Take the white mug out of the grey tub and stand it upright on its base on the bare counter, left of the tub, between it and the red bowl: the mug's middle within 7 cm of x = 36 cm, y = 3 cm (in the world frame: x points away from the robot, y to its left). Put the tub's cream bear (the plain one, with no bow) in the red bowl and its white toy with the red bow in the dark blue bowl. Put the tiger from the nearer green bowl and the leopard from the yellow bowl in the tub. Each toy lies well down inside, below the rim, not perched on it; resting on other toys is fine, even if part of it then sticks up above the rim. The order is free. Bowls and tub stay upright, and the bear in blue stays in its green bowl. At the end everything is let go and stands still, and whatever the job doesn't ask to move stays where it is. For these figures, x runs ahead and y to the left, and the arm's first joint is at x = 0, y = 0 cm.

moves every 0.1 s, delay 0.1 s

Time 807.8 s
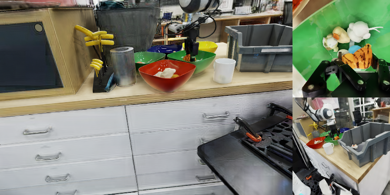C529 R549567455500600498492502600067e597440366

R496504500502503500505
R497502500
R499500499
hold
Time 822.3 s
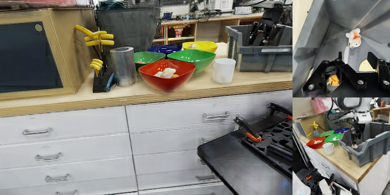C529 R626553456469595501482493598062e622432352

R490502509497499503500
R493503509497500501500
R495503508
R496503508
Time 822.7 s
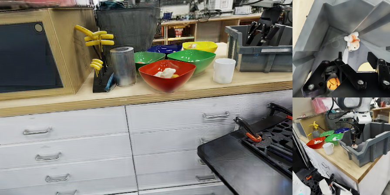C529 R624553456466594501481492598062e622433353

R497503507
R497503507
R498503507
R499503505
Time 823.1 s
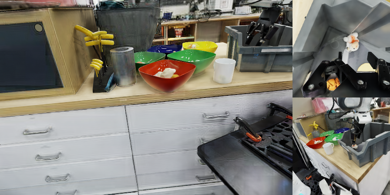C529 R624553457466594500481493598062e622433354

R500502503
hold
R501499499
R501498498
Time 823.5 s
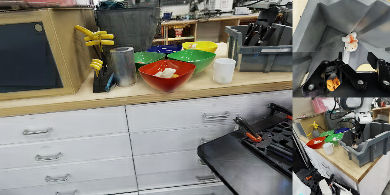C529 R623554458466594499481495598062e621434357

R500498498
R500498498
R499498498
R499498498
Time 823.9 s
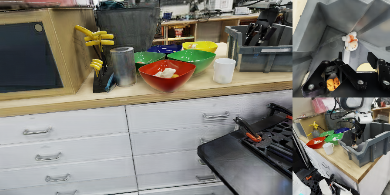C529 R624554458466594499482495598062e621434357

R499498498
R499498498
R499498498
R500499498
R500500498
R500501498
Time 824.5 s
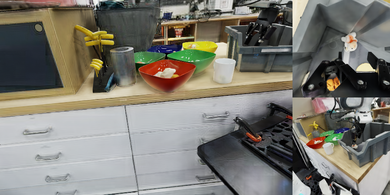C529 R623553459466594499482494598062e621434356

R500502498
R500502498
R500501498
hold
hold
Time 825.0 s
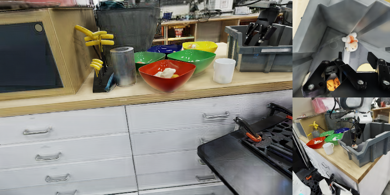C529 R623553458466594499482495598062e621434356

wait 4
R496515501
R492529501500501500500
R489538502
R486545505501502500500
R486548507
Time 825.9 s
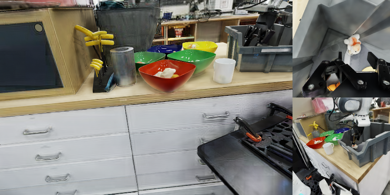C529 R621558456466594498484496599062e620434358

R489541507
R492534507
R496524508
R498516508
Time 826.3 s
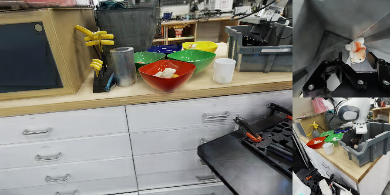C529 R617569456466594498485496599062e617436363

R500511508
R500508508503499501500
R500507508
R500507507
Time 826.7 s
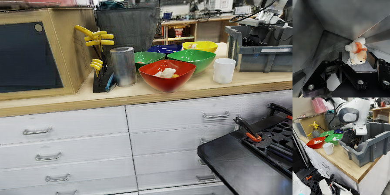C529 R617570456466594499485496599062e617437365

R500507507
R501507505
R501506504501499500460
R501503503500499500460
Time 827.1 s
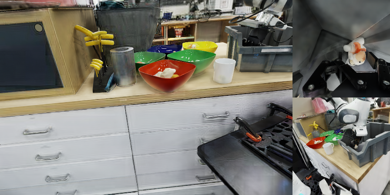C529 R617572457466594500485494599061e616437366

R501500503500500500460
R501498503500500500460
R501498502500500500460
R502498501500500500464
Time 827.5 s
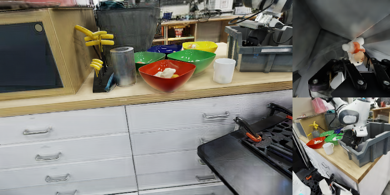C529 R617573458466594500484494599036e616437366

R502498501500500500465
R502498501500500500465
R501498501
R501498501
R501498501
R501498501
R507482500
R512466500
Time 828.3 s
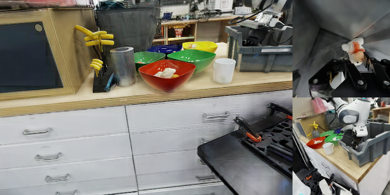C529 R617572458466594501484493598035e616437366

R515451498
R515439495
R512429492498504502490
R508423490498506503490
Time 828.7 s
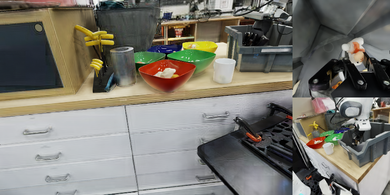C529 R621561461466594502482492598035e619435361

R504419489498508503490
R501417488498508503490
R500416488498509503490
R499417488498509503490
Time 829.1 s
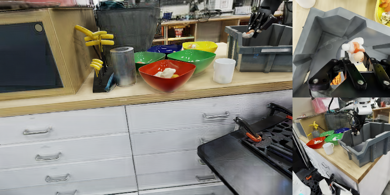C529 R623538461463593505488490599035e623432349

R500442488497507502490
R500467489496505501490
R500489489496503500490
R500501491495502499490
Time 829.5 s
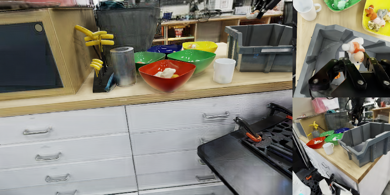C529 R623520460460591509494487599035e626431339

R499503492495502499490
R499503492495502499490
R500502494496502499490
R500501496
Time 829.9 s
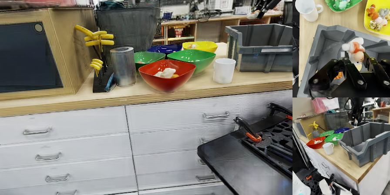C529 R623520459461592507495490599035e626431339

hold
hold
hold
hold
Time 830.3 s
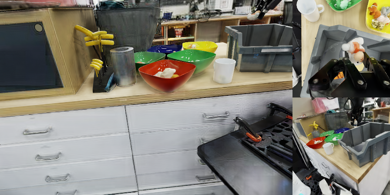C529 R623521458461592506496492600035e626431339

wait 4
R485500507
R471500513501501501490
R459501518501503501490
R465502518501503501490
R464503522502504502490
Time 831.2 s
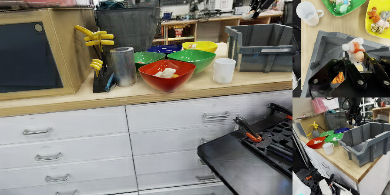C529 R616520459462592505496493600035e625430340

R464503524502505503490
R459503527503505503490
R467503524502505503490
R465504524502505503490
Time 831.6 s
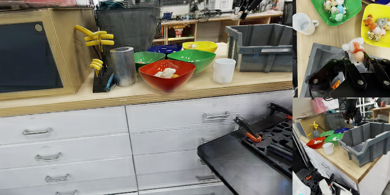C529 R605520464461592506498493600035e623431342

R464504525502505503490
R459503528503505503490
R466503524502504503490
R465503525502505503490
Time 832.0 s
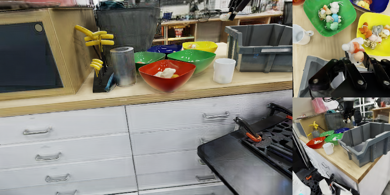C529 R594520468460591508501492600035e620431346

R464503526502505503490
R459503528503506503490
R466504524502505503490
R465504524502505503490
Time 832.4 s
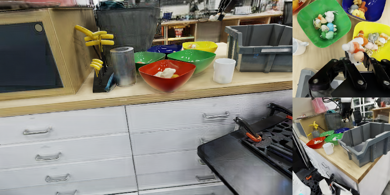C529 R583521473459591509504492600035e617432350

R464504526502505503490
R459503528502505503490
R466503524502505503490
R464504525502505503490
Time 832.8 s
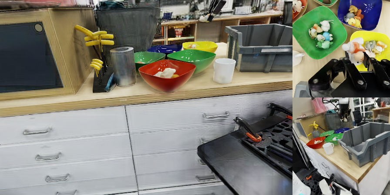C529 R572521477459590511506491599035e614433354

R463505527502505503490
R459505529502506503490
R467505525502505503490
R465509526502505503490
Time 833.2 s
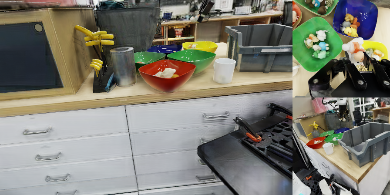C529 R561521482458590512509491599035e610435359

R464512527502506504490
R460515529502507504490
R468513525502506504490
R469519524502505503490
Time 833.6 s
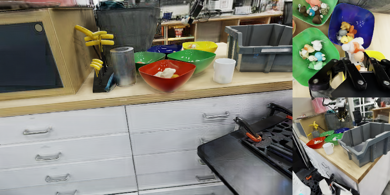C529 R551523487457589514513490599035e606437364

R469524524502504503490
R467529525502504503490
R473525522502504503490
R476530522502504502490
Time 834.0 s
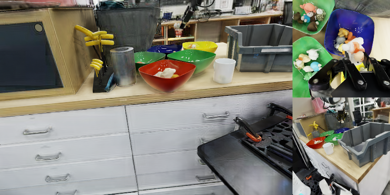C529 R542529490456589516515490598034e601440369

R477534522502505503490
R476539522502505503490
R481532519502504503490
R482535519502504502490
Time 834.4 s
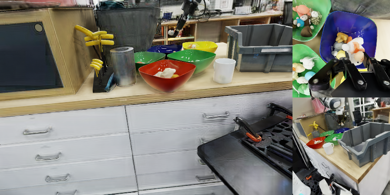C529 R535538494456588517517490598034e597445374

R482536519502504502490
R481538519502504503490
R484534518502504503490
R486532517502504502490
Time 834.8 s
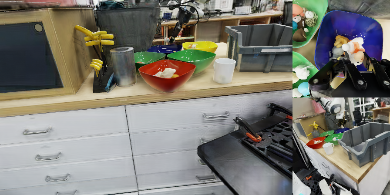C529 R529548496456588517519490598034e593449379

R489527517502503502490
R490523515502503502490
R492519514502503502490
R494516513502503502490
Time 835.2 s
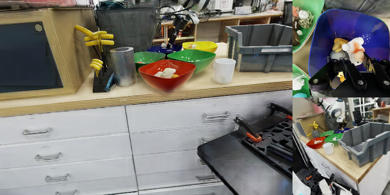C529 R525555498456588517519490598034e590454383

R495514512502503502490
R496513511502503502490
R496513511502503502490
R497513511502502502490
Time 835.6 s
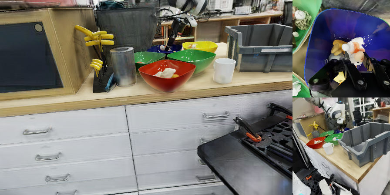C529 R523559499455588518520491598034e589456385

R497513511502502502490
R498511510503502502490
R500508509503502501520
R501506508503502501520
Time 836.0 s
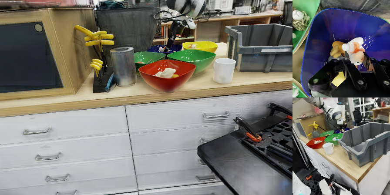C529 R522561500455588518520491598034e588458386

R502505508502502501520
R502504508502502501513
R503505507502502501500
R503505506
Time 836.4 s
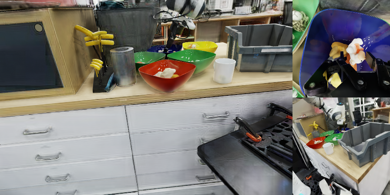C529 R521561501455587519521490597055e587458387

R503504504
R502502502
hold
hold
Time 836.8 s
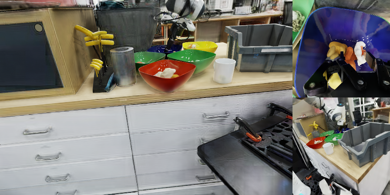C529 R522563502455587520523489597054e587459387

hold
hold
hold
hold
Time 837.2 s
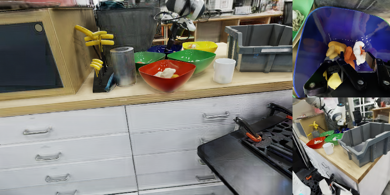C529 R522562502455587521522488597054e587459387

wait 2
R510480495
R520461490499500498500
R535452487497499495500
R548451482495498491500
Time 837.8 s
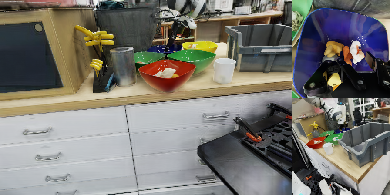C529 R524558504455587522522487597054e588457386

R556466480493499488533
R558481481492500487533
R556493482492501487530
R554498484492501487521
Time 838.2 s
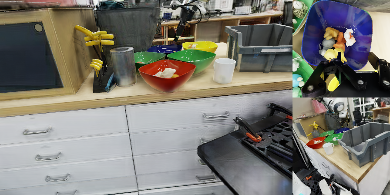C529 R538546503462591518518488598070e593451382

R553499486492501487512
R553497487492501487500
R553495489493501487500
R553493491493501487500
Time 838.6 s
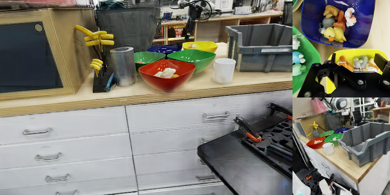C529 R553546502473595513515491598087e595450381

R553492493493502487500
R553492494493502487500
R551493495493502487500
R547493496494502488500
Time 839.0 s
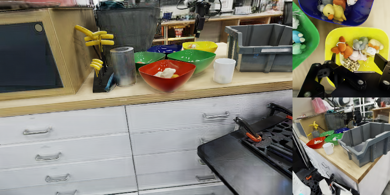C529 R568544501483598508513494599087e597449381

R538495497494502490500
R529502497495502491500
R523508498496502492500
R519513499496502492500
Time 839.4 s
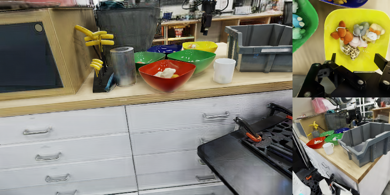C529 R577543500491599504512497599087e598449381

R517514499496502493500
R515513499497502493500
R515511500497502494500
R515509500497502494500
